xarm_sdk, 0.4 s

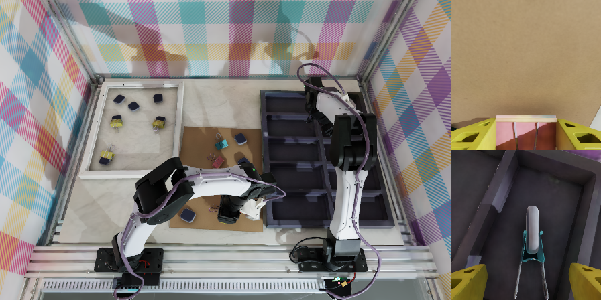R 477 -391 58, 17 -63 -76, -95 -30 4, 61. L 154 17 26, 3 28 -96, -99 14 1, 41. Camera -167 10 960, 51 0 -86, 0 -100 -1
right.set_servo_cartesian([477.0, -390.7, 57.6, 176.8, -40.9, -70.3])
right.set_gripper_position(558)
left.set_servo_cartesian([154.2, 17.3, 25.7, 179.4, 16.6, -98.4])
left.set_gripper_position(379)

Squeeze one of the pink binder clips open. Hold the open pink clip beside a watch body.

right.set_servo_cartesian([406.4, -274.5, 108.8, 193.3, -45.1, -70.6])
right.set_gripper_position(564)
left.set_servo_cartesian([220.3, 16.0, 90.7, 166.9, 4.9, -68.7])
left.set_gripper_position(270)
